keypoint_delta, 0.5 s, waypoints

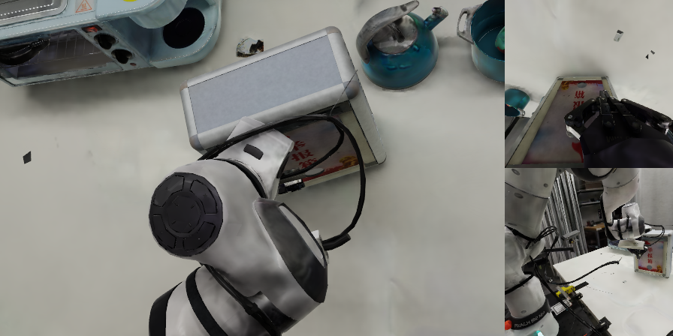R -240 752 224, -9 94 33, -98 -2 -22, 6. Camera 894, -31 90 31, 94 33 0

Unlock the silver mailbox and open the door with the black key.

R577499448447500486469500468
